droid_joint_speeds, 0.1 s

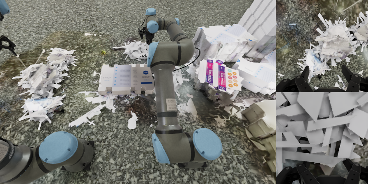R joints 92 -22 31 -98 -92 -101, 874 -136 6, 0 -1 -100, 98 22 0, 88. L joints 117 -82 88 -94 -90 -33, 419 660 279, -1 0 -100, 87 -50 -1, 88. Camera -117 -14 744, 57 -1 -82, -2 -100 0

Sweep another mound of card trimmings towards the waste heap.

[0.06, 0.07, -0.14, 0.08, 0.01, -0.01, 0.00, 0.00, 0.00, 0.00, 0.00, 0.00, 0.00, 0.00]
